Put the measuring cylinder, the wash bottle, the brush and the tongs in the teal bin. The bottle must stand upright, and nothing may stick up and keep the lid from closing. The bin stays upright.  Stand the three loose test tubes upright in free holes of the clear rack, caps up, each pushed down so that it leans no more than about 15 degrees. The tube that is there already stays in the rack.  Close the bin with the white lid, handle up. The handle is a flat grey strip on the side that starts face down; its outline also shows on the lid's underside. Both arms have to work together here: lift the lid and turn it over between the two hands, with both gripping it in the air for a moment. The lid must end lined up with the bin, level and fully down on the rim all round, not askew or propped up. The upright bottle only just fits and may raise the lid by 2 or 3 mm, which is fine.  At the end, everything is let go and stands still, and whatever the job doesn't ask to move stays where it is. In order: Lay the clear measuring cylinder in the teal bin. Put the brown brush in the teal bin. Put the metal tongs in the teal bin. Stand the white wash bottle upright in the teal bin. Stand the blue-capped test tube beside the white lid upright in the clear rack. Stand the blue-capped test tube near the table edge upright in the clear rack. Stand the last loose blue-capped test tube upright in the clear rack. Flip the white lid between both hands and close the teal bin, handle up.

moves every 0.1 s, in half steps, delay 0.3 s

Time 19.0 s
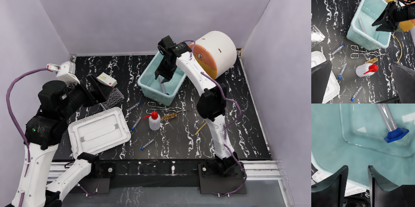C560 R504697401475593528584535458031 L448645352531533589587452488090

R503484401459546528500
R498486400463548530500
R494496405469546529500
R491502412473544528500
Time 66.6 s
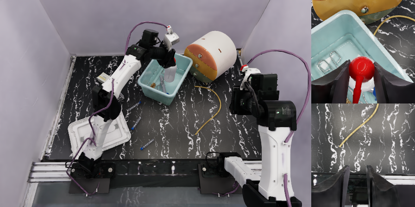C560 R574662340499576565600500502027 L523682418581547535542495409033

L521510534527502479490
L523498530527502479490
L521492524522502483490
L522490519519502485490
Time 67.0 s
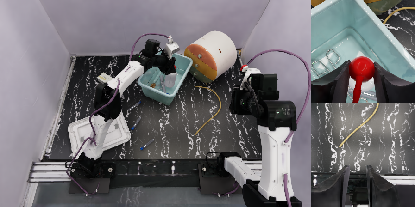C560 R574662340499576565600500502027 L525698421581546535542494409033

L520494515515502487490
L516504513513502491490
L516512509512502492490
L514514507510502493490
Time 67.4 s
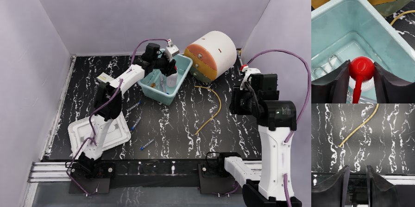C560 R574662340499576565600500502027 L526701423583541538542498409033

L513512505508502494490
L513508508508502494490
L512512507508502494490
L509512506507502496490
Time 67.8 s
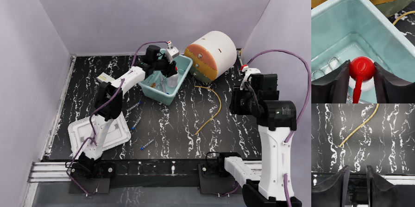C560 R574662340499576565600500502027 L527704423584539538542499409033

L508512504505502497490
L507512503
L507512503
L507512503
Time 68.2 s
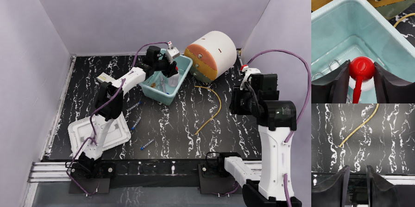C560 R574662340499576565600500502027 L528704424584537539542500409033

L506512501
L506510501
L503510498
L501510497
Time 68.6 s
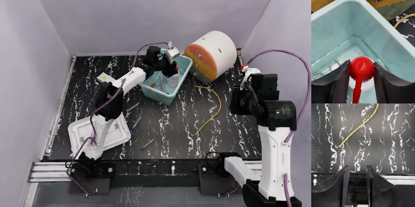C560 R574662340499576565600500502027 L528704424585536539542501409033

L499510496
L499510496
L499510496
L498510497
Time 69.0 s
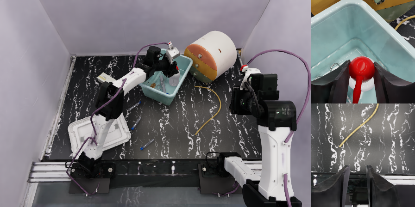C560 R574662340499576565600500502027 L529704425585535539541502409033

L498510497
L498510497
L498510497
L498510497
L498510497
L499510496
L498510497
L498508497
L498508497
L499508496
L498508497
L498508497
L498508497
R484510501499492496512 L498502497497500499535
R471518503500482493512 L498496497497500499535
R448532506498470487510 L498496497498500501533
R439536513500464483500 L503468508507500496500
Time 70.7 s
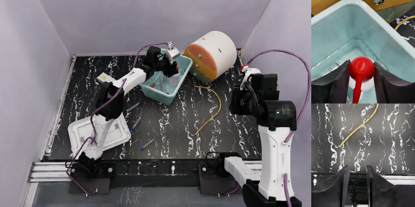C560 R574662340499576565600500502028 L529704425585534539541502409033

R433536519503462479500 L502430511512498492500
R435536522504462478500 L502400513517498489500
R438534525507466478500 L496368512518498488500
R437536528507466478500 L492334513522498485500
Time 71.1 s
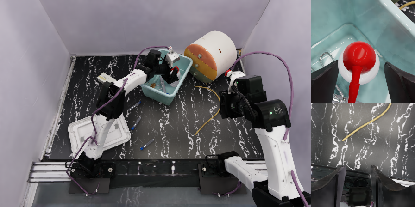C560 R565667338490579561597495522039 L528713422583543535541496409067

R459522525508480483500 L495328518525498483500
R479508522508490490500 L500322524531500481500
R498496518508500494500 L505326525534500479500
R503496515507502496500 L506334527536500478500
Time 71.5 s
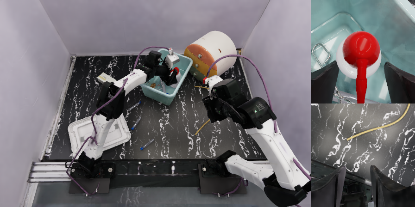C560 R555674339484581557589487543039 L526715419581548532541491409067

R503496512507502496500 L506340527536500478500
R502496511507502496500 L507340529536500478500
R503498508505500497500 L507346529536500478500
R496502505504496495500 L504364524531498481500
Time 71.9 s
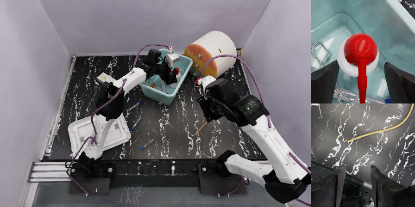C560 R553675341485581557588485545039 L526713419581549531541490409067

R478514503502486492500 L483388507520494487500
R462522504499476488500 L464418493507490496500
R451528507498470487500 L451444485498488501500
R450528508498470487500 L435476472489482505500
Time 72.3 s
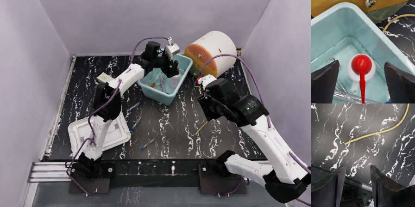C560 R553675342486580559588482545039 L527694421585538537540499408067

R451532509498470487500 L423508458481476511500
R450530508498470487500 L417530452475470512500
R461522507500476490500 L431536467478472510500
R462516504502476492500 L429536471478468510500
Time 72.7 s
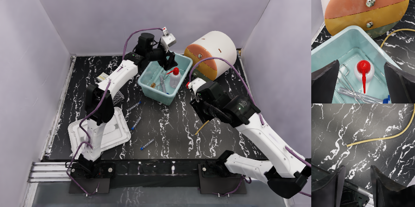C560 R547678342483581556579477557039 L522677417586531541542504409067

R460520505500476490500 L424538470478466510500
R455526504498472487500 L415544464476464511500
R462526504499476488500 L428540472478468510500
R462524504499476488500 L427534470480466509500
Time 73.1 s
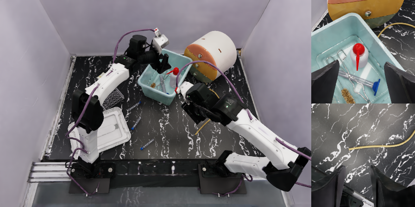C560 R541682343480582553570474567039 L513673410581535547550501414067

R462522504500474490500 L424538467478466510500
R453526505499470488500 L413550457473462514500
R461522503498476489500 L425550468475468512500
R460524501498474489500 L424546470476466511500
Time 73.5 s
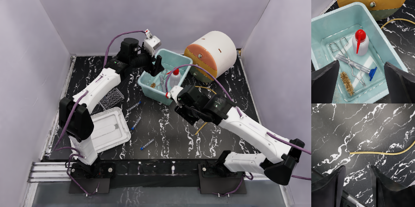C560 R535686344479584550559470575039 L503669403575537555559498420067

R457524500498472489500 L422552466475466512500
R450526500497468488500 L412562456471462515500
R458522499496474491500 L425558464473466514500
R456520499496472491500 L423552465475466512500
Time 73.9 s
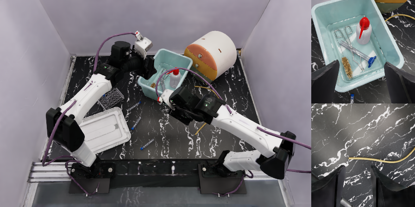C560 R529690345478585548548467581039 L494666396568540562568496427067

R453516498497472495500 L420554465475466512500
R443518498496466493500 L410562457470462513500
R448514499497472495500 L425562464470466513500
R447510500497470495500 L424556462472466512500
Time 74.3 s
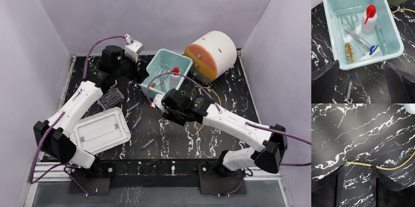C560 R525694346479587545535464586039 L484663389560543567576495435067

R444508499498470497500 L423558461470466513500
R437508499497466495500 L411564454468462514500
R447508497495472496500 L424562462471466515500
R447510497495472496500 L423560461471466515500
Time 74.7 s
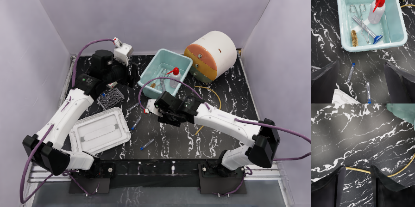C560 R519699347479589541522463590039 L474661382552546572583493445067

R447510497495470496500 L421560462470466513500
R440514497496466493500 L412562456467462515500
R446510495494470495500 L425560464470468513500
R449512496494470495500 L426556458470468513500
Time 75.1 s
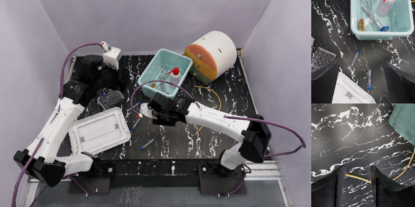C560 R513702347479590538508463593039 L464660374543550575589492455067

R449512496494470495500 L423554458470466513500
R442514496496468493500 L414552455468462514500
R449514493494472495500 L426548463472468512500
R449514493493470493500 L425540461472468512500
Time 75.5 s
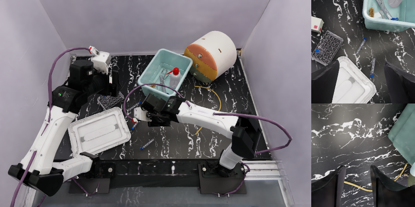C560 R507705348479592534494464593039 L455659367533554577593491466067

R449514493494470492500 L424532460472468512500
R443514495494466492500 L415526454472464512500
R454516490494472492500 L428526462475470510500
R456518489492470491500 L428526457475470510500
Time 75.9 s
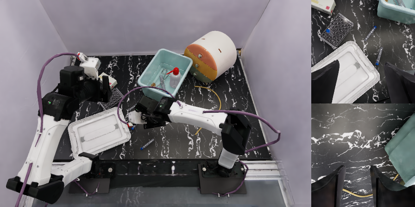C560 R501708349480593531481465592039 L445660359523560577597492478067

R456516491492470491500 L426528456473470511500
R447518493492466488500 L419526451472468512500
R458516488492472488500 L434526460473474511500
R463520484491470487500 L432524457473476511500
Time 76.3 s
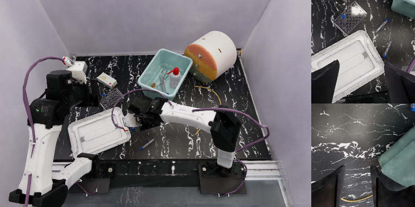C560 R494712350480594529468466588039 L434658352511563577599493491067

R464520483490470485500 L432524454472478509500
R459522486489468483500 L421522447470474509500
R467520486490472485500 L440522458473482506500
R470524484489472483500 L444522456472486505500
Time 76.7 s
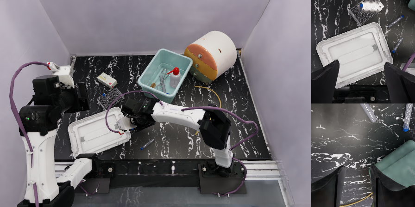C560 R487715352481594527455467583039 L424657345498566575600495507067

R475522481489472483500 L446524459472488502500
R469518483490472485500 L439520457472486502500
R473520482490474485500 L448520465474490501500
R485516478488478486500 L465524478474498498500
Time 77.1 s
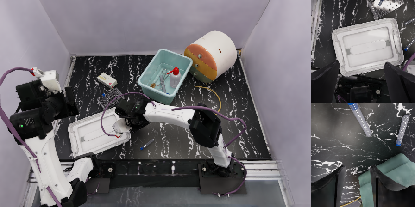C560 R481718353483595525444470577039 L414655337485569571598499521067

R487516480488480486500 L480528492477504494500
R487514480488480486500 L488530501480506492500
R483514482489480488500 L492528506482506491500
R488516479489482488500 L490526507483504492500
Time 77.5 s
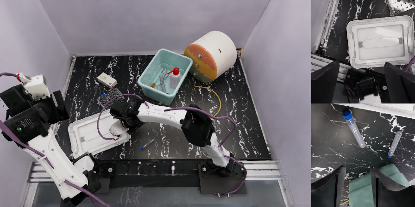C560 R476721354485596523435473571039 L407654331476570567595503531067

R493514478489484488500 L490526507483502492500
R493512478488484489500 L488526508484500491500
R491512480488484489500 L488524508486500493500
R493512478488486489500 L492518503489498495500
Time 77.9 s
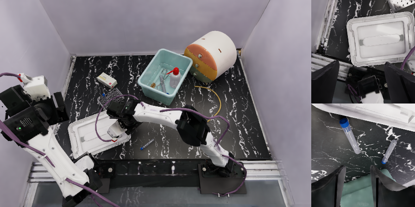C560 R472722354486597522429475566039 L407654330478572566596504528067

R500510478488490489500 L496510498493498497500
R504508478489492491500 L501506494
R509504477489494491500 L499504496
R509504477488496493500 L499502496
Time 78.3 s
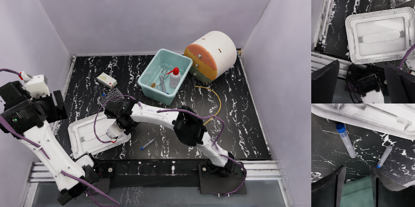C560 R470723355487597521425477562039 L405657332481576562596502527067

R509504477488496493500
R507504478489498495500
R506504481489498495500
R504504485492498496500
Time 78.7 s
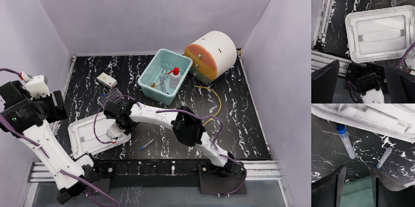C560 R470724355488597520423478561039 L405657332481577561596502528067

R503502491
R504502495
hold
hold
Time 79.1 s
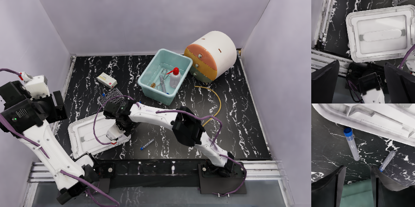C560 R470724352490598516422482561039 L405657331480577560596503528067

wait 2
R502518503501508502500
R505534504501514502500
R505536504501514502500
R506542508501514502500
R502540511501512502500
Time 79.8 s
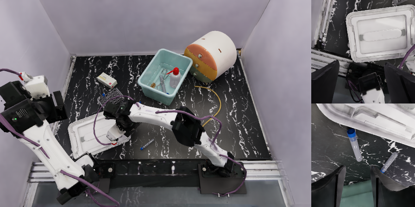C560 R470725352491598515422484561039 L405658331480577560596502528067

R503540512501510502500
R506540513501508502500
R506536513503508501500
R507532514501508502500
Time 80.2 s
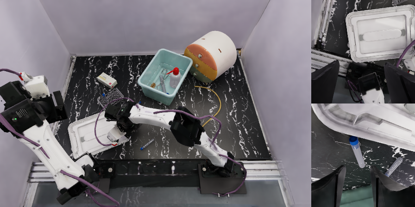C560 R471729352491599515424484563039 L405658331480577560596502529067

R506530515501508502500
R508530516501508502500
R510530518503508501500
R510524518503508501500
